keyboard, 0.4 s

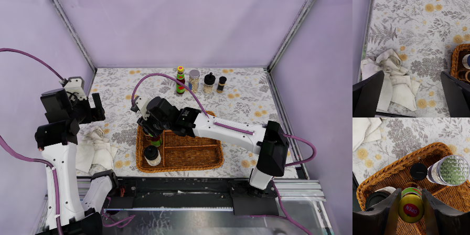R -125 654 338, -69 63 35, 44 -1 90, 31. L -343 578 369, -10 58 81, 99 1 11, 85. Camera 855, -2 86 50, 100 2 0

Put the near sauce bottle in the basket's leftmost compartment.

R> f7 x13
